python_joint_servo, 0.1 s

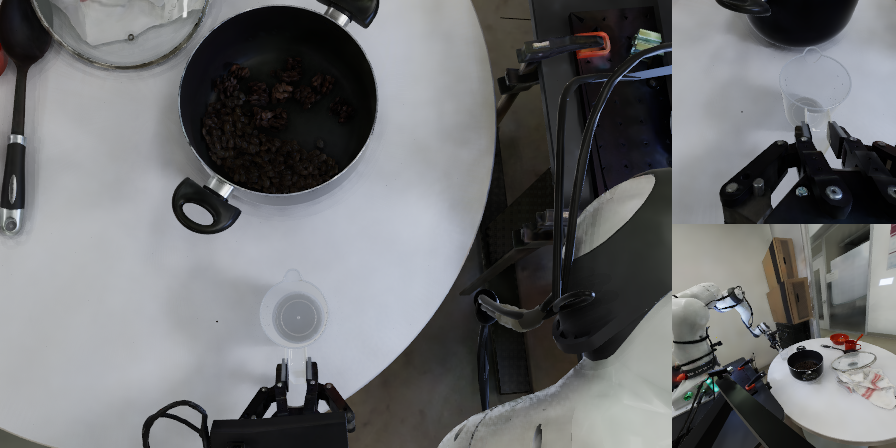R joints 48 66 -12 -83 -25 111 -32, 504 216 78, -4 -76 -65, -100 3 2, 25. Camera 459 232 1080, -2 -18 -98, -100 9 0
arm.servo_j([0.832, 1.144, -0.212, -1.456, -0.432, 1.930, -0.554])
arm.gripper.move(0.025)

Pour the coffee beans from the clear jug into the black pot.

arm.servo_j([0.843, 1.159, -0.225, -1.439, -0.432, 1.925, -0.542])
arm.gripper.move(0.000)
